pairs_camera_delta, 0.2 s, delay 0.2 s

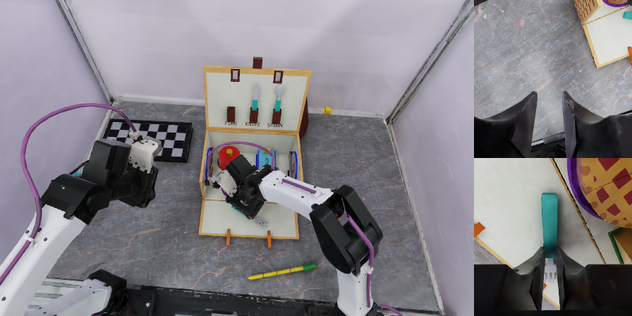R 37 175 915, -23 41 88, 54 -70 47, 14. L -230 85 738, 24 -4 97, 91 36 -21, 30. Camera 884, 2 -55 -83

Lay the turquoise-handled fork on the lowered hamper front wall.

R: position x=+0 y=+0 z=+1 rotation rx=+0.1 ry=-0.1 rz=+0.1 grip=+15 | L: grip=-1
